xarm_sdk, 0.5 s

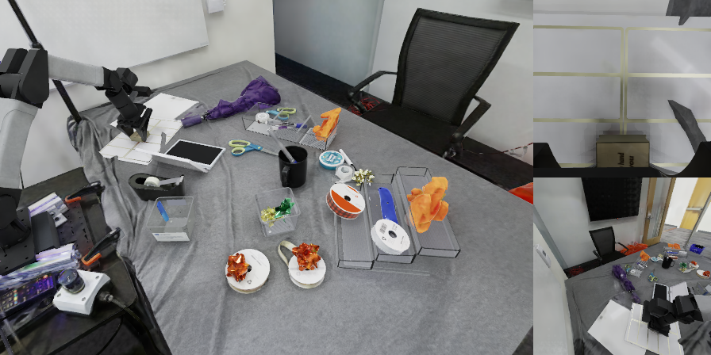R 382 312 19, 24 20 -95, 63 -78 -1, 47. Camera 269 -727 623, 40 63 -67, 81 -58 -6
arm.set_servo_cartesian([381.5, 311.8, 18.8, -179.6, -18.0, 39.0])
arm.set_gripper_position(534)

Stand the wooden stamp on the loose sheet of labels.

arm.set_servo_cartesian([384.0, 312.1, 21.9, -179.5, -18.6, 38.8])
arm.set_gripper_position(784)
